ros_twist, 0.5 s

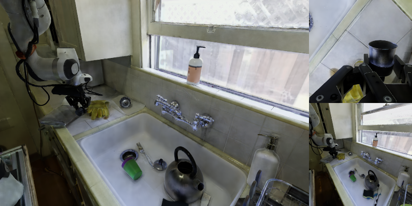R 368 319 95, 3 2 -100, -66 75 -1, 42. Camera 172 -539 559, 58 67 -46, 76 -65 2

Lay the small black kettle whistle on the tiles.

twist: {linear: {x: -0.001, y: 0.007, z: -0.107}, angular: {x: 0.00, y: 0.00, z: 0.00}}
gripper: {position: 0.002}
